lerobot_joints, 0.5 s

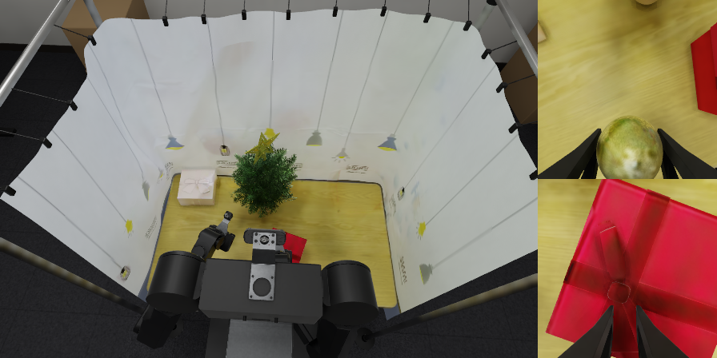R joints 16 0 38 -106 11 -34 69, 237 -38 116, 42 2 -91, 6 -100 0, 19. L joints -11 -21 -17 118 16 1 -75, 282 171 172, 39 -17 -91, -40 -92 0, 49. Camera -162 -22 1380, 51 3 -86, 6 -100 0
{"right_j1.pos": 15.6, "right_j2.pos": 0.5, "right_j3.pos": 38.5, "right_j4.pos": -105.7, "right_j5.pos": 11.5, "right_j6.pos": -34.2, "right_j7.pos": 68.7, "right_grip.pos": 19, "left_j1.pos": -11.4, "left_j2.pos": -21.1, "left_j3.pos": -17.3, "left_j4.pos": 118.3, "left_j5.pos": 16.0, "left_j6.pos": 1.2, "left_j7.pos": -74.9, "left_grip.pos": 49}

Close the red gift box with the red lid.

{"right_j1.pos": 15.2, "right_j2.pos": 0.2, "right_j3.pos": 39.4, "right_j4.pos": -110.6, "right_j5.pos": 15.9, "right_j6.pos": -33.7, "right_j7.pos": 75.7, "right_grip.pos": 8, "left_j1.pos": -11.0, "left_j2.pos": -22.5, "left_j3.pos": -19.0, "left_j4.pos": 118.4, "left_j5.pos": 16.6, "left_j6.pos": 3.1, "left_j7.pos": -74.4, "left_grip.pos": 38}
